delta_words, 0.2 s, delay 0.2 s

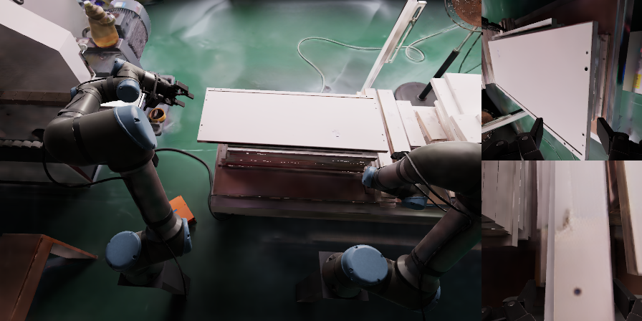R 664 1113 565, 2 95 31, 100 1 -7, 88. L -238 880 841, 73 68 8, -68 73 5, 69. Camera 1219, 0 86 52, 100 1 0

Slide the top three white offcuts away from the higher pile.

R right 1 down 22 away 8 tipaway 0 L right 0 tipaway 0 close 1
